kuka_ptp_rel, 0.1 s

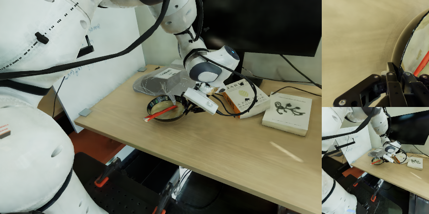R joints -4 47 -3 -102 46 132 -52, 600 28 45, -6 52 -85, -11 85 52, 8. Camera -35 -304 602, 65 48 -58, 52 -85 -12

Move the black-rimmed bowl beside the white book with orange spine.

PTP_REL {A1 -0.16, A2 -0.66, A3 -0.22, A4 -0.49, A5 -0.15, A6 -0.33, A7 -0.12}
GRIP(0.2)
